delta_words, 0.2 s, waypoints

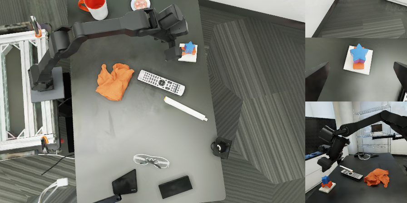R 108 968 412, 62 78 8, 12 0 -99, 86. Camera 1125, 0 98 18, 100 0 0

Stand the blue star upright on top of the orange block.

R left 1 down 1 away 1 tipaway 0
